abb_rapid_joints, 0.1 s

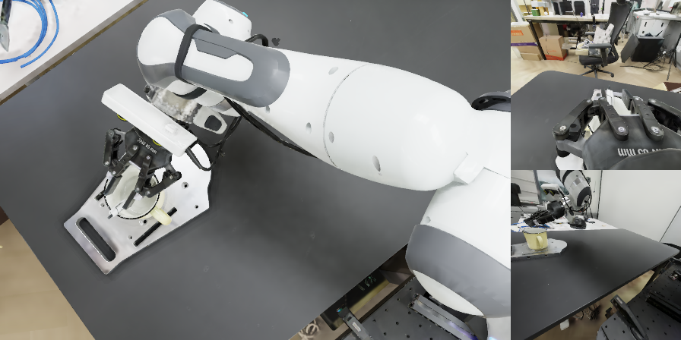R joints 17 51 -1 -85 75 106 47, 600 408 140, -25 89 -38, 96 27 -1, 35. Camera 397 291 989, 11 -10 -99, -63 -78 0
MoveAbsJ [16.7,50.8,-0.7,-84.9,74.6,106.0,46.8], vmax, fine, tool0;
g_MoveTo 35.2;

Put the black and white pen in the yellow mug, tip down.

MoveAbsJ [14.9,47.2,-1.4,-86.7,73.5,103.1,47.9], vmax, fine, tool0;
g_MoveTo 46.4;
